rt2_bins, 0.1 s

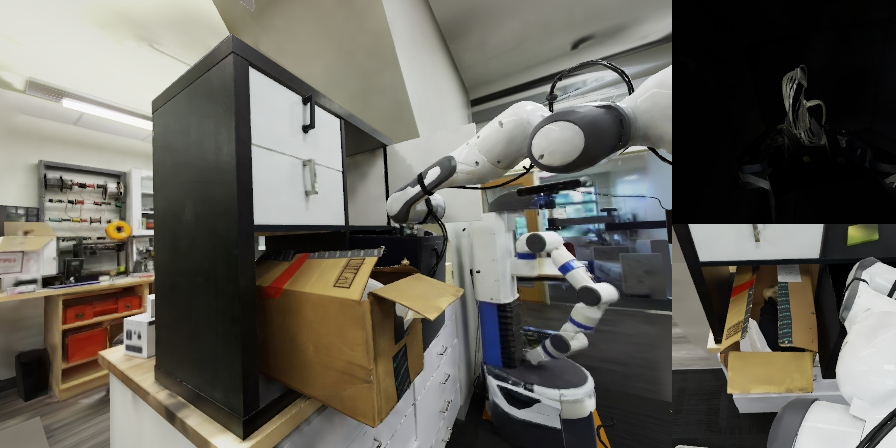R 696 -343 176, 12 0 -99, 98 -17 12, 43. Camera 367 522 356, 57 -82 6, -82 -57 -5

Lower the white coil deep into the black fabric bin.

0 128 128 128 128 128 128 245
